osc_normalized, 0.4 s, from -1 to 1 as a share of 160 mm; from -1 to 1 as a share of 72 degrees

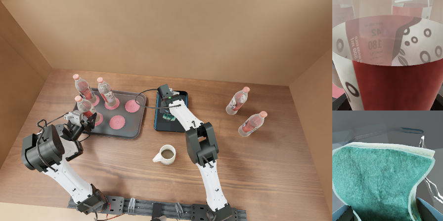R 505 -22 30, 38 -4 -92, -14 -99 -1, 53. L 414 403 87, 96 -26 -11, -26 -97 1, 62. Camera 26 -20 895, 48 2 -88, 8 -100 2

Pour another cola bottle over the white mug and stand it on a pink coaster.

[-0.001, 0.003, 0.001, 0.000, 0.000, 0.000, 0.39, 0.000, 0.000, 0.000, 0.000, 0.000, 0.000, 0.00]
